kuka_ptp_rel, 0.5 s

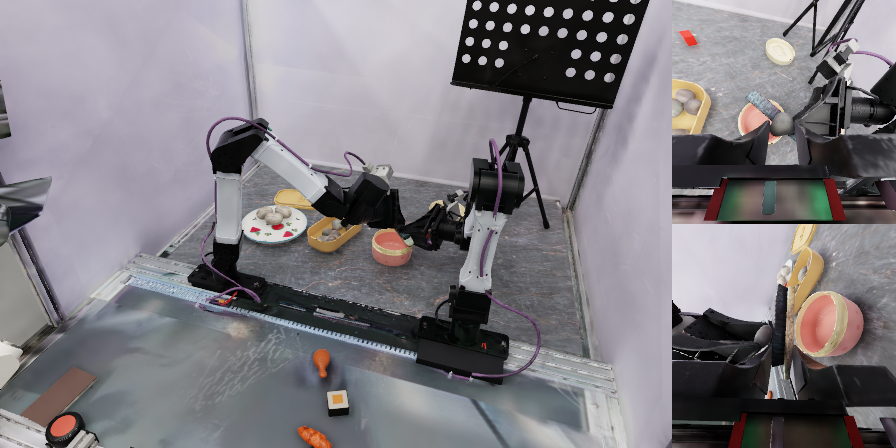R joints 4 92 20 46 -67 46, 243 -117 109, 28 95 -16, 29 -24 -93, 32. L joints -71 98 55 14 -46 -41, 241 -85 146, 87 -35 -34, -25 -92 31, 38. Camera -778 -256 817, 79 26 -56, 32 -95 0

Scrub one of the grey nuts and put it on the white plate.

R: PTP_REL {A1 0.02, A2 0.12, A3 0.15, A4 0.54, A5 0.40, A6 0.53}
R: GRIP(0.0)
L: PTP_REL {A1 1.62, A2 -0.08, A3 -0.19, A4 0.37, A5 0.62, A6 0.00}
L: GRIP(0.0)
